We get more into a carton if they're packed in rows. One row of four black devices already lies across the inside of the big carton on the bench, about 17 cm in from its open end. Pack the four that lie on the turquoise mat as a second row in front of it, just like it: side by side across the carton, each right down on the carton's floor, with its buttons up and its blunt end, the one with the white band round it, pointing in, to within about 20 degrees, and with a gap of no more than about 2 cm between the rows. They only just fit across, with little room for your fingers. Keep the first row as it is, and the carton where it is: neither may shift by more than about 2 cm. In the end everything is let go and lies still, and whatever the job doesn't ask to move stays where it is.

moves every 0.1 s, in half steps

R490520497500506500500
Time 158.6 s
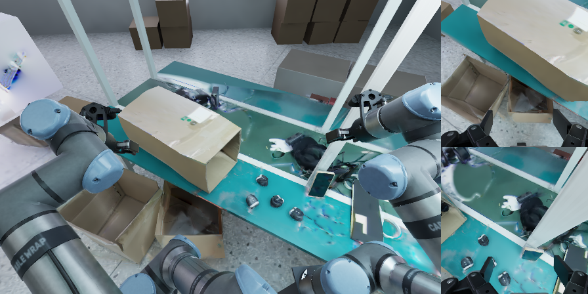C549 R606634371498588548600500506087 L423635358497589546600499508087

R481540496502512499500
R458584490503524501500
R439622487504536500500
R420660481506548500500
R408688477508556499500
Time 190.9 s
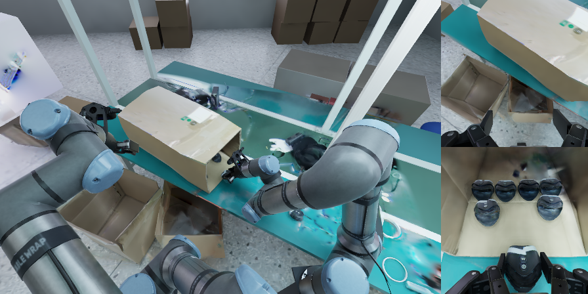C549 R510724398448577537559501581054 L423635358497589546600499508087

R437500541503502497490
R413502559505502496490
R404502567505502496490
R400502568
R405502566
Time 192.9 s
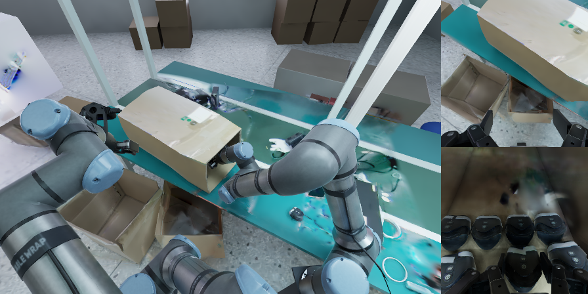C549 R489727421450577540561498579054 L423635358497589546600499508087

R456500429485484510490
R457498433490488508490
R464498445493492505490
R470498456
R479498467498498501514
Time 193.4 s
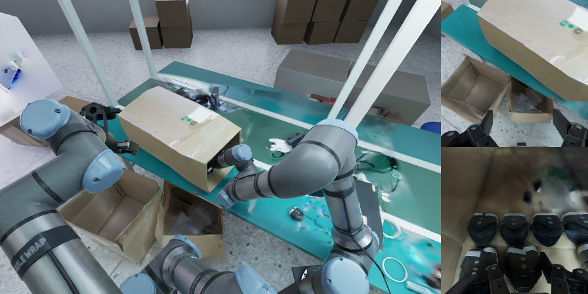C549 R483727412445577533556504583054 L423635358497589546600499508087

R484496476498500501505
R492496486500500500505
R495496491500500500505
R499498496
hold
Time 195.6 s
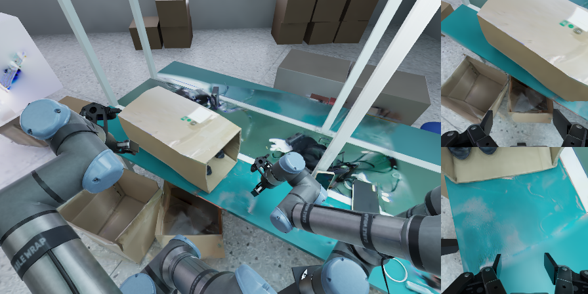C549 R550717371478596520572502569065 L423635358497589546600499508087

R721474377465518464500
R709474381466516468511
R699476387469514469511
R664480407474510476511
R631484424479508480511
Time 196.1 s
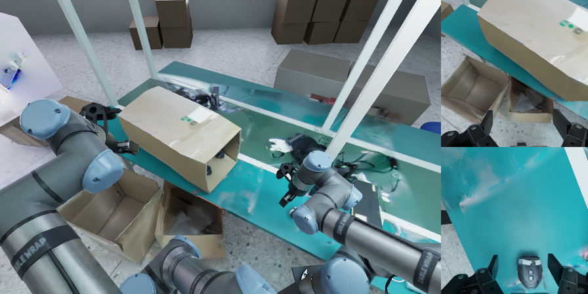C549 R580714354496600505578500563075 L423635358497589546600499508087

R588490449486506486500
R552492469491504493500
R528496485496502495500
R514498492
R507498497
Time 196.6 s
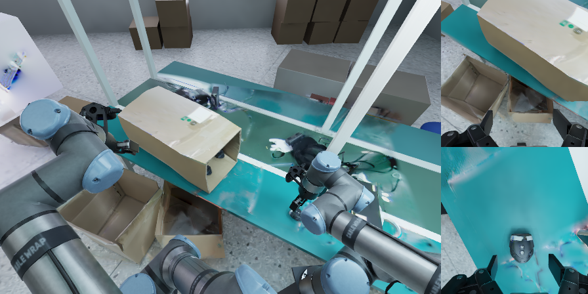C549 R589713349500600500579500562076 L423635358497589546600499508087

hold
hold
hold
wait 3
R498518501
R498536501
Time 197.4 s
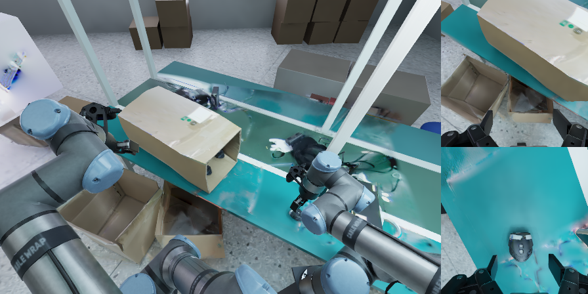C549 R589713349501600500579499562076 L423635358497589546600499508087

R498562501
R500584500
R502592499
R502594499
R501586497
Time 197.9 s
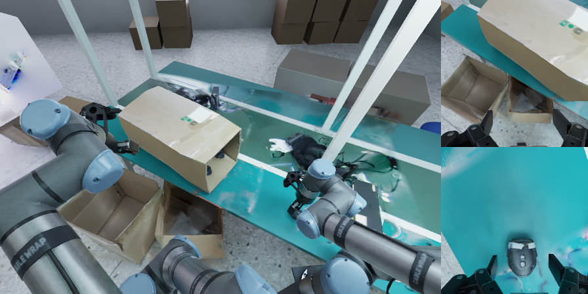C549 R589724349500600500579499562076 L423635358497589546600499508087

R501574497
R501548497498500501464
R501526497498500501464
R501510497498500501464
R501504497
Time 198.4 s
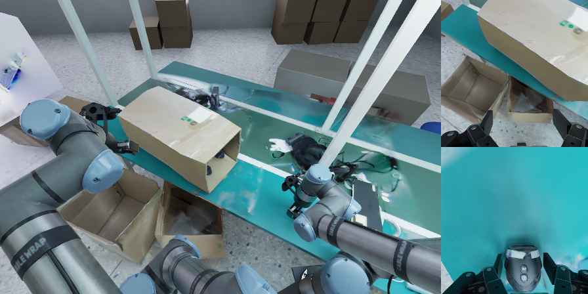C549 R589731349500600500579500562058 L423635358497589546600499508087

R501502497500500500478
R501502497500500500487
R501502497500500500487
R496480501500500500487
R490460506
R462456534500496500490
R436460561500490500490
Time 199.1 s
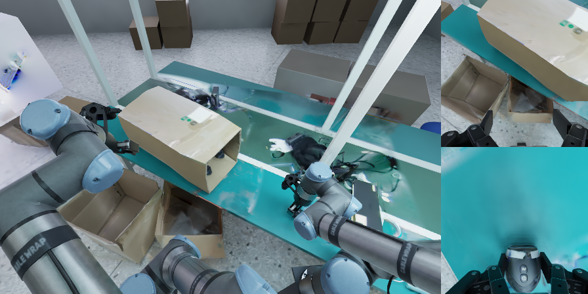C549 R588728351500600500579500562053 L423635358497589546600499508087

R398474597500484500490
R368486625500480500490
R344494647500476500490
R331500661500474500490
R340508651500476500490
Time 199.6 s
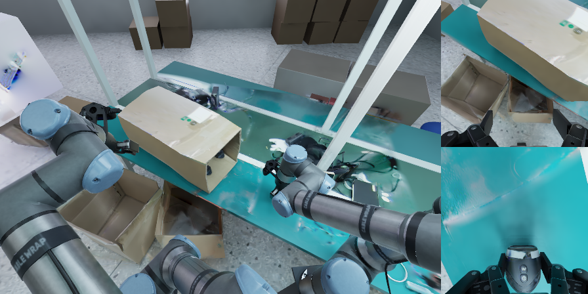C549 R569725369500600500572500570053 L423635358497589546600499508087

R352516640500478500490
R390530604500484500490
R425542572500488500490
R454538543500492500523
R474532523500496500523
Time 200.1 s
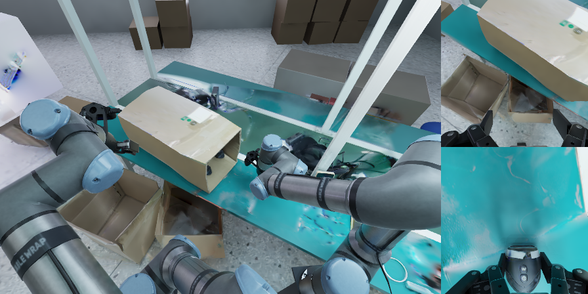C549 R553729384500600500566500575053 L423635358497589546600499508087

R485522512508498510523
R490512508515498518523
R493508505528500534514
R494504502539500547500
R496498501547500555500
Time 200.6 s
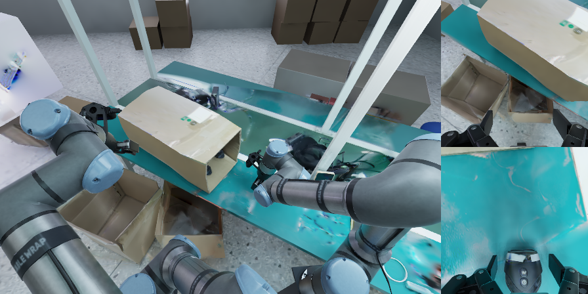C549 R552731385488599510566500576076 L423635358497589546600499508087

R496496501551500560500
R498492501551500560500
R500492500550500558500
R499492498545500551500
R501492497538500543500
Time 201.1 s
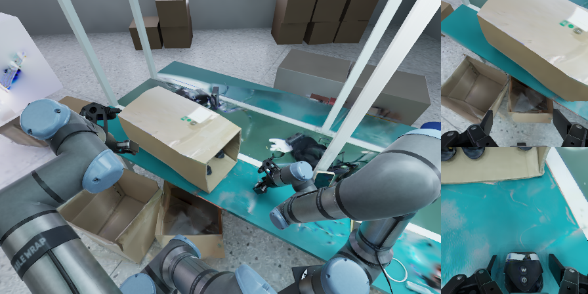C549 R551731386460585534566500575076 L423635358497589546600499508087

R500492496527500530500
R503494497516500520500
R501496497508500510500
R501500497504500505500
hold
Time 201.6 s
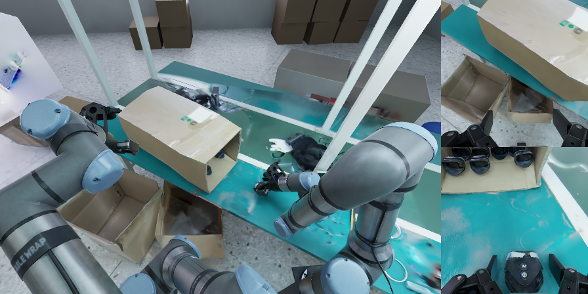C549 R551730386452577542566500575076 L423635358497589546600499508087

hold
hold
hold
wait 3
R507498495
R513498489
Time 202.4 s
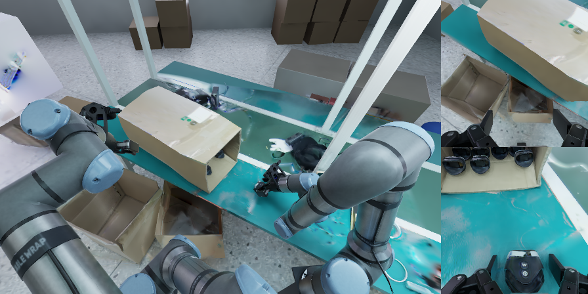C549 R551730386451577542566500575076 L423635358497589546600499508087

R511498489500500500464
R510496492500498500464
R505496496502498499464
R501496497
R502498499502500499478
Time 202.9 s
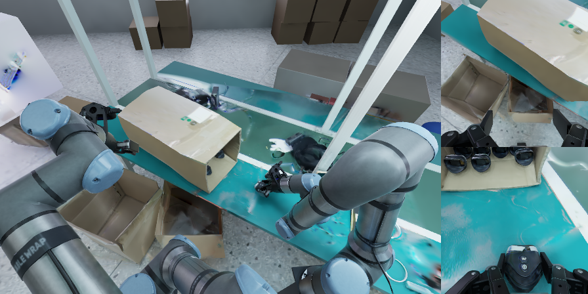C549 R553730384451577542565500576054 L423635358497589546600499508087

R500498500500500500486
R500498500500500500486
R498498501500500500486
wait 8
R504480499
R505458496
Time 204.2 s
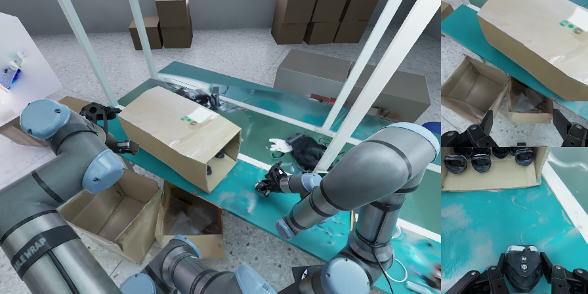C549 R552730384452577542565500576054 L423635358497589546600499508087

R494434500
R481416507
R440428527501496502490
R402446546501494502490
R363476567499492503490
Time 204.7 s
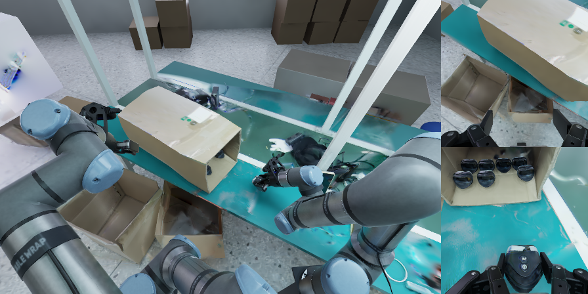C549 R549720386451577541565500576054 L423635358497589546600499508087

R335500583499490503490
R328520587498490501490
R328534587498490501490
R357536574498492501490
R385534559
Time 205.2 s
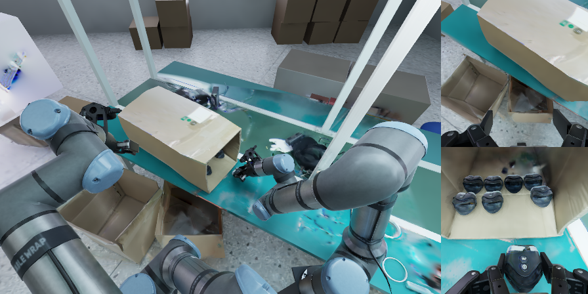C549 R523722400448576538561501579054 L423635358497589546600499508087

R425524539
R455516523
R476510511
R489506504
R494504502
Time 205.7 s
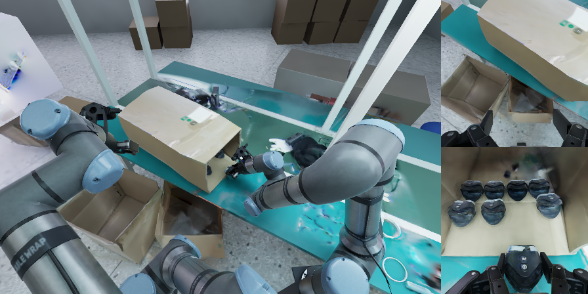C549 R515724403448576538560502580054 L423635358497589546600499508087

hold
hold
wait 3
R483500513501500497490
R466500528505500496490
R436500552507500495490
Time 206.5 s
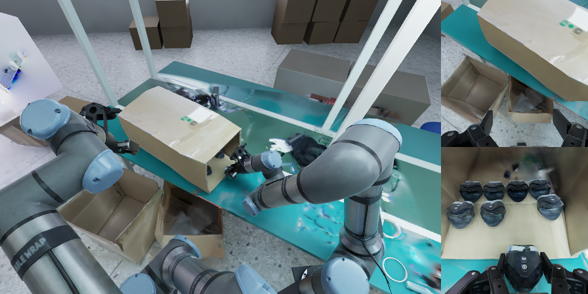C549 R513724405448577538560501580054 L423635358497589546600499508087

R412500572510500494490
R402500578509500495490
R398500580507500495490
R402502574505500496490
R408506567
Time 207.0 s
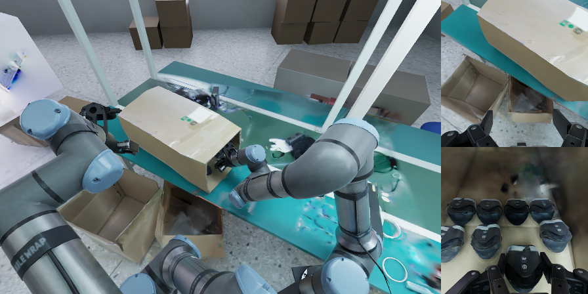C549 R500724416450577541560496580054 L423635358497589546600499508087

R427510549
R443514535
R459514522500500500514
R472514515500500500506
R482510509500500500506
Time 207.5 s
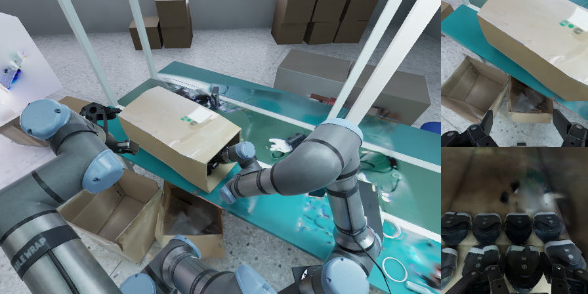C549 R491726421451577541560495580057 L423635358497589546600499508087

R489506504500500500506
R494504502
hold
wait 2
R511490489
R523478481
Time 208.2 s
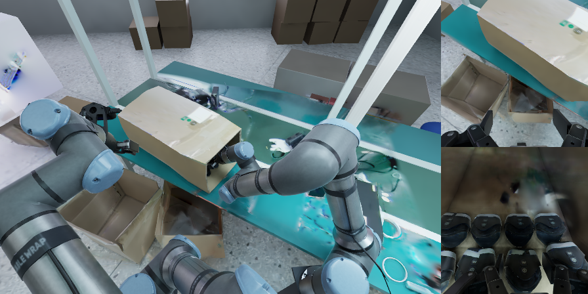C549 R491727422451577541560495580060 L423635358497589546600499508087

R553480454
R579480433
R604482402497500503514
R622482378495500504514
R625482367494500507514
